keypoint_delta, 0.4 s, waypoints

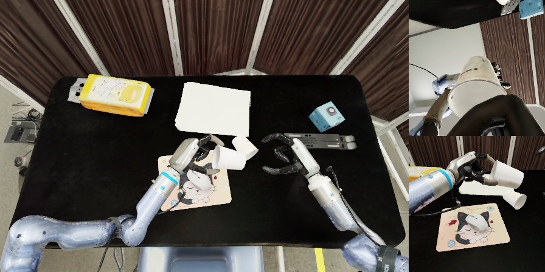R 168 611 188, -100 3 5, 4 -19 98, 70, tips -20 82 131, -33 138 142, -31 77 86, -48 80 77, -59 83 58. L 37 648 189, 98 11 -14, 16 -21 96, 68, tips 10 86 126, 27 146 142, 27 84 83, 38 88 64, 54 84 56. Camera 854, -1 93 37, 100 1 0

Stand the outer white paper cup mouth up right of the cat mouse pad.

R539444478500503493500500506t500501500i500499500 L550477492483591467446595488i500500500
